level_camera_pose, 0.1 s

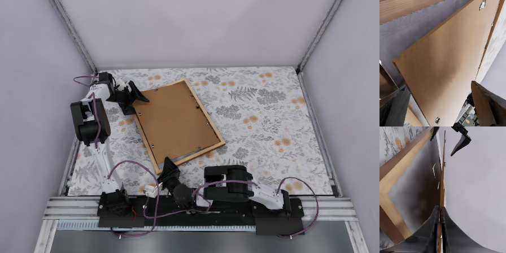R -118 889 335, -61 3 79, 11 -99 12, 3. L -252 905 626, 65 69 32, 64 -72 27, 83. Camera 959, -2 87 49, 100 2 0
R471722334439503579511401512003 L437726407565569532564428527083

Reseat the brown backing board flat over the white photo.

R470723333439505579509401513000 L435723409568566531560425529084
